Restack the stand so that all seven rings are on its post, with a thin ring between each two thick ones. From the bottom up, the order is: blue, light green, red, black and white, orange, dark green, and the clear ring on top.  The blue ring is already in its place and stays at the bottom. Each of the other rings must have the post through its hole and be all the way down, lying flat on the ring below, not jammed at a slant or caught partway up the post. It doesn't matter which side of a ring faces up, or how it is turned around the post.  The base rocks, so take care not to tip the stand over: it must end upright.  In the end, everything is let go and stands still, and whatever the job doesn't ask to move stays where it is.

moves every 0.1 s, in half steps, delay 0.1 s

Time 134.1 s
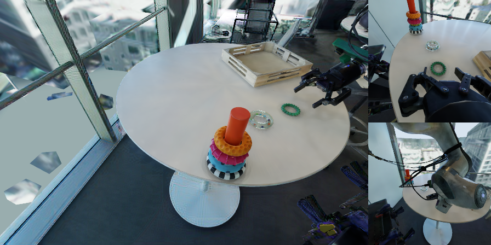C545 R601597375421558480475499597088e643471308

R510514500496492501500
R510514500496492501500
R511512502498492500500
R507510503
R500504502
hold
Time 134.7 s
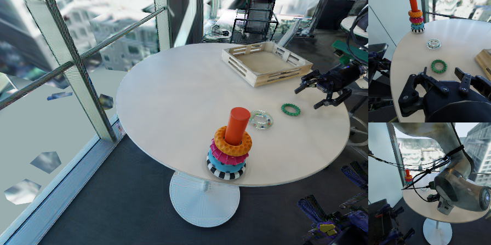C545 R603599375422557476471500596088e644472310

R496498499
R498496498
R500496498
R502496498
R502498498
R502498498
R500498498
R499498496
R499498496
R486508492500502500489
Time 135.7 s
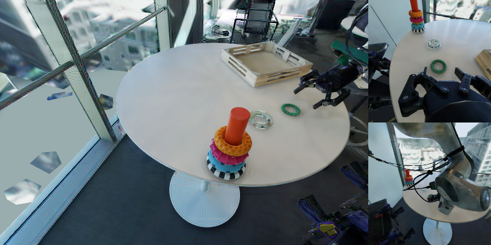C545 R603599375422557476471500596088e644473310

R474516490500502500489
R472520491500502500491
R470526493
R473530499
R476532500502506498500
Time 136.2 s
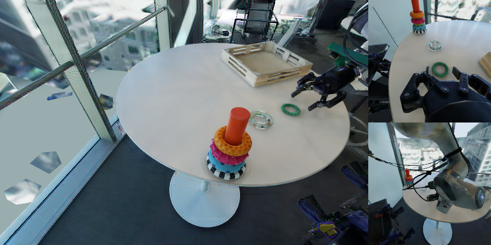C545 R599600373422556474469501595076e643473311

R480528503502506498500
R481528505504506497500
R481526507504506497500
R479528506504506497500
R476528504502508498500
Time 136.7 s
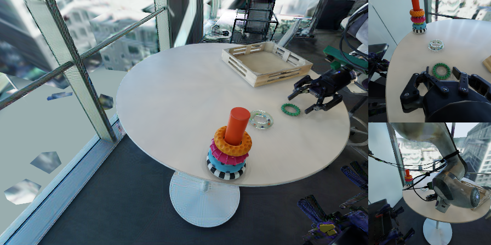C545 R597602372422556473468501595076e643474311

R479528506502508498500
R485524507502508498500
R489520508504506497500
R492518510504506499500
R492516510504506499500
